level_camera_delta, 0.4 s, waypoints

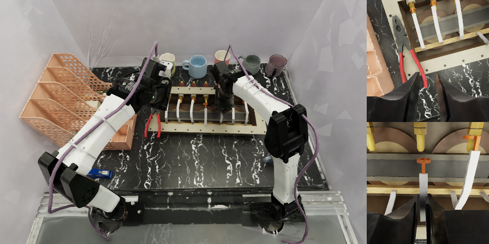R 150 745 497, 1 95 30, 100 0 -5, 10. L -92 597 437, 19 76 62, 95 0 -30, 22. Camera 847, -2 86 51, 100 2 0

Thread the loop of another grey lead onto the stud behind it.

R498500500500500500490 L500500500499499499502
